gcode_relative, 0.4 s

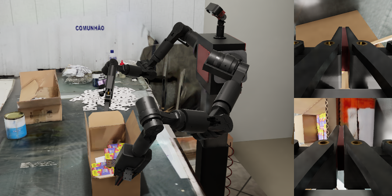R 553 105 176, 14 84 -52, 5 -53 -84, 0. L 504 716 157, 30 -50 -81, 95 4 32, 0. Camera 506 1777 862, -10 -93 -34, -99 10 0

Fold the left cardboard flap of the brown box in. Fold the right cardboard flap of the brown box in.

T1 G91 G1 X-1.8 Y17.3 Z11.3 A-0.6 B-0.2 C-0.2 S0.0
T2 G91 G1 X1.7 Y-11.0 Z21.6 A-1.1 B-1.5 C-0.6 S0.0
